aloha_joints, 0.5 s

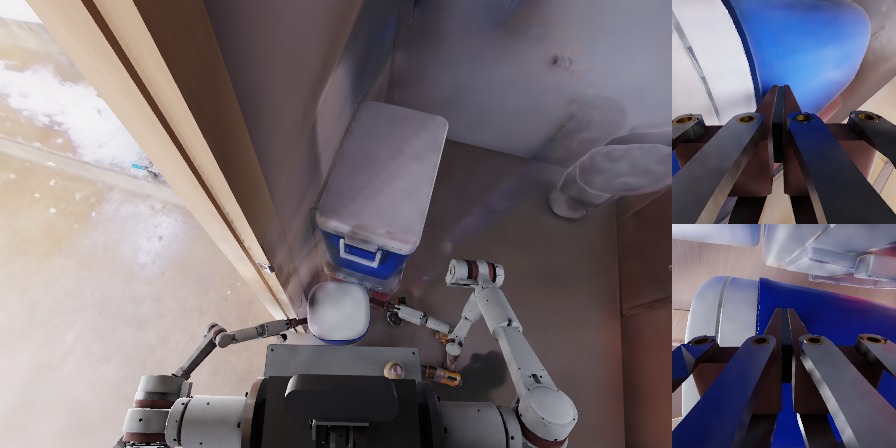R joints -31 90 -84 -81 -67 84 -121, 388 -114 405, 37 91 -16, 8 -21 -97, 0. L joints 93 62 -58 -106 127 -46 -35, 305 148 412, 32 -69 -65, -8 66 -74, 0. Camera 41 -2 1716, 46 3 -89, 2 -100 -2
[1.625, 1.081, -1.014, -1.844, 2.217, -0.808, -0.613, 0.00, -0.540, 1.573, -1.472, -1.407, -1.162, 1.470, -2.113, 0.00]

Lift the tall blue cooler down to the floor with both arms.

[1.623, 1.086, -1.012, -1.845, 2.227, -0.811, -0.620, 0.00, -0.545, 1.576, -1.469, -1.407, -1.159, 1.468, -2.119, 0.00]
